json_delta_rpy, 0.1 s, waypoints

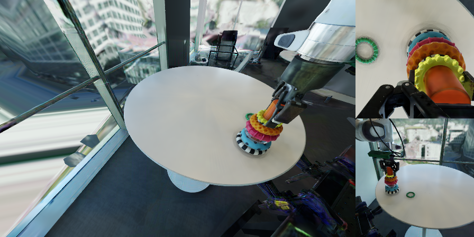R 416 111 140, -2 0 -100, -53 85 1, 66. Camera 346 470 378, 60 -34 -72, -48 -88 1

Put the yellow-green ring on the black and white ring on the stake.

{"arm": {"position": {"x": -0.2, "y": -0.1, "z": 0.0}, "rotation": {"roll": -0.1, "pitch": 0.3, "yaw": 0.0}, "grip": 0.93}}
